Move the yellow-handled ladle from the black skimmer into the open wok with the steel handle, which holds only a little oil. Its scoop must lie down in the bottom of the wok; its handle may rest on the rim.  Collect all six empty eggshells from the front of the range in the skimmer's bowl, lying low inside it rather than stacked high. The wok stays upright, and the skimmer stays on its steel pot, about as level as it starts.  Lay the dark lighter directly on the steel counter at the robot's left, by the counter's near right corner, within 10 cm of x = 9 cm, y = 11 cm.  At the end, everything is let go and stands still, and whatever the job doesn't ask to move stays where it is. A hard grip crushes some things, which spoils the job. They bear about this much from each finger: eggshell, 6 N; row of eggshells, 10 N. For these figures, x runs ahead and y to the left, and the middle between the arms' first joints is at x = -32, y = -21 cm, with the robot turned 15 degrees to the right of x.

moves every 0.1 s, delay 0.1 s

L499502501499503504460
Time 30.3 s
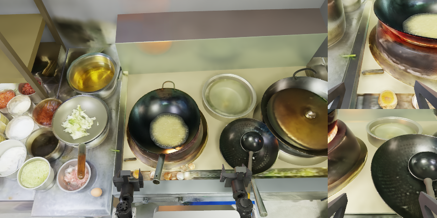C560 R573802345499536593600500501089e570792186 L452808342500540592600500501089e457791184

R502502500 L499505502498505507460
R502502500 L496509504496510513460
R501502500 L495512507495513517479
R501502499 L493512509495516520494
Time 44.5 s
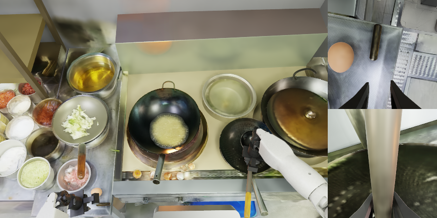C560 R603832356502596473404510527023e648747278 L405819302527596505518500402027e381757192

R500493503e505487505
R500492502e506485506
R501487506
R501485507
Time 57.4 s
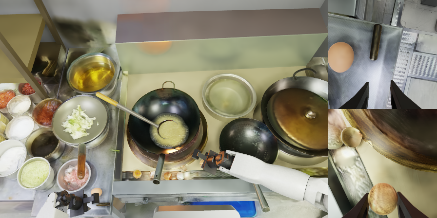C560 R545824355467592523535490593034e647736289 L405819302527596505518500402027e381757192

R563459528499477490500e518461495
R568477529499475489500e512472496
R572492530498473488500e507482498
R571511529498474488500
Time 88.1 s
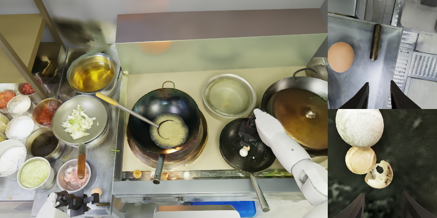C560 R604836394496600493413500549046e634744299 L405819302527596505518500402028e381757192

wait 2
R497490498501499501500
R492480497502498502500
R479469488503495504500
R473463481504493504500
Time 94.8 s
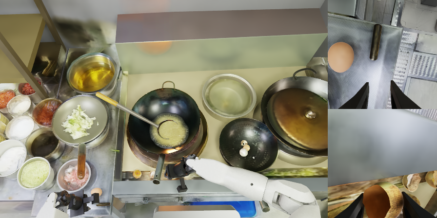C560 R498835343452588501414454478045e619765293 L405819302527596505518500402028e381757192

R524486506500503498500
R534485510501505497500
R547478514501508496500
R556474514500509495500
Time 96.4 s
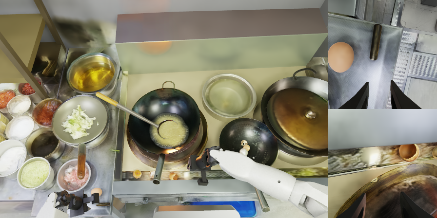C560 R527822349462592504408462495042e637753288 L405819302527596505518500402028e381757192

R481508495498493500516
R465512493497488500509
R451515489495485501500
R454512491496487501500
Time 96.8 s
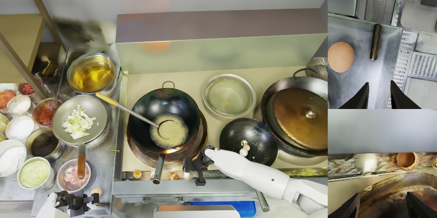C560 R520826347463593497408463486058e632755292 L405819302527596505518500402028e381757192

R463507494497490501500
R481502498499495501500
R494500502e497495507
Re501494504
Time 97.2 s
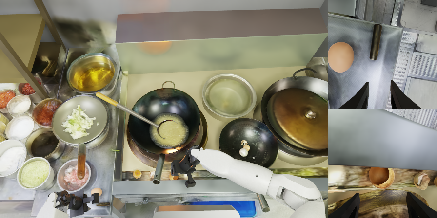C560 R508830344463592489411462476058e621759297 L405819302527596505518500402028e381757192

R501498503
R500497503
hold
hold
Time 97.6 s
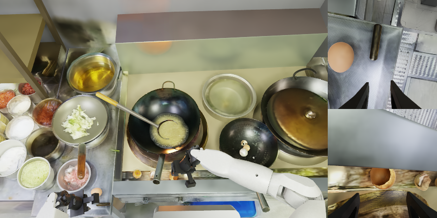C560 R508830344464593489411462476058e622758298 L405819302527596505518500402028e381757192

hold
R496506500499502498500
R493513499498505495500
R490520498498504495500
R483522494498501498500
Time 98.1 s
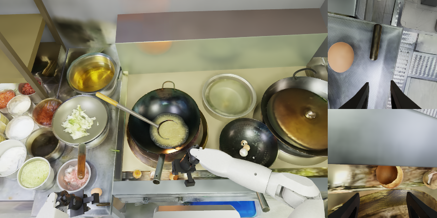C560 R509833346467594490408466482058e620759299 L405819302527596505518500402028e381757192

R485522494e485506506
R489523493e488504505
R494514496500499500495
R495505501501500500495
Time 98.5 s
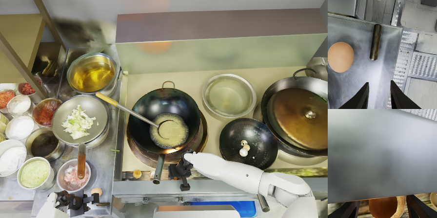C560 R505842342469594488407467483057e615761300 L405819302527596505518500402028e381757192

R495502500500500500495
R496503498500499500495
R496502499500499500495
R497501499e499495505
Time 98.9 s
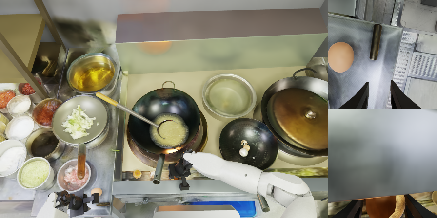C560 R504843344469594489407467483049e614761301 L405819302527596505518500402028e381757192

R497500499500499500495e499495505
R497499499500499500495
R497500498500500500495
R497501497
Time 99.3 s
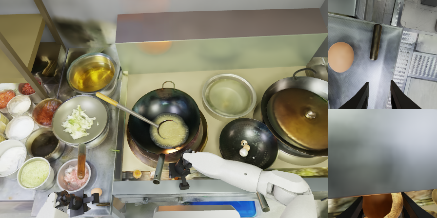C560 R504843344469594489407467482043e614760302 L405819302527596505518500402028e381757192

R499501497
hold
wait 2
R501496501
R502492501
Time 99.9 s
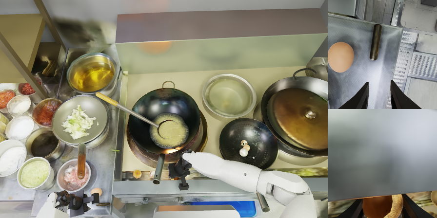C560 R504843344468594489407467483043e614760302 L405819302527596505518500402028e381757192

R506482501
R508472502
R508481501
R505493501
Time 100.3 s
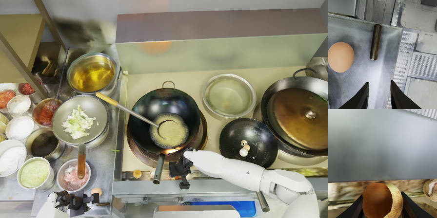C560 R505836344468594489407467483043e616758303 L405819302527596505518500402028e381757192

R504500502
R503502500
R502501500
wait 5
R510496502500502500500
R519492503501505500500
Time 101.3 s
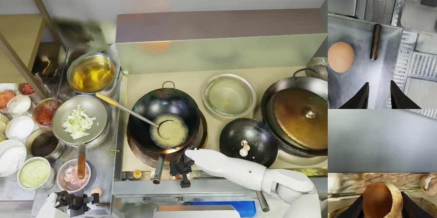C560 R505834344468594489407467483043e618756302 L405819302527596505518500402028e381757192

R536485506501509499500
R547480509501512499500
R555477513501514499500
R560476514500516498500
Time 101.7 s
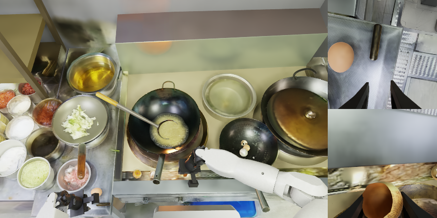C560 R519829346468594494406467494043e628752298 L405819302527596505518500402028e381757192

R560475517499517497500
R558473521498517496500
R556474525498517496500
R554474526498517496500e520485485
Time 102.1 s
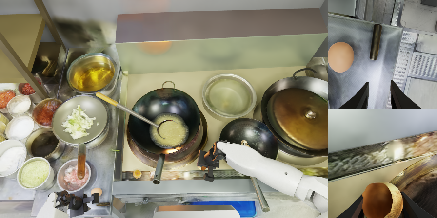C560 R542820352472596498405472517042e642744290 L405819302527596505518500402028e381757192

R555478527497518495500e516488487
R556484526496519495500
R558495523495519495500
R558496527495519495500
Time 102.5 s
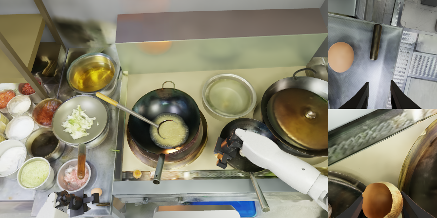C560 R563812363478598499411480541042e648738286 L405819302527596505518500402028e381757192

R558501529496520495500
R556504532497520495500
R555513527497519495500e497506500
R554518526496519495500e494510502
